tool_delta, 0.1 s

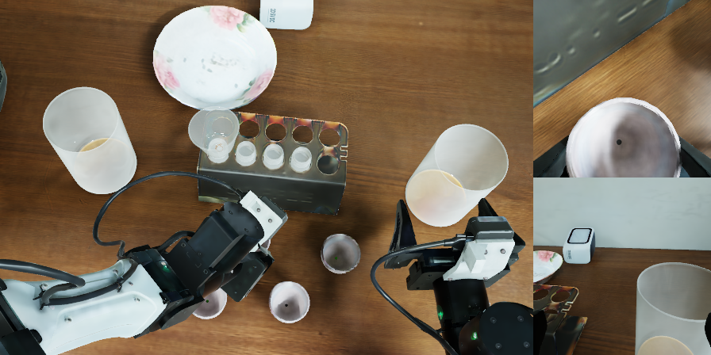R 243 672 238, -6 9 99, 100 4 5, 99. L 9 822 236, 40 80 46, 75 1 -67, 55. Camera 856, 4 92 38, 100 -4 0

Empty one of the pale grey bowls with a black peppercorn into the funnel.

R500500500 L521500490502504500496
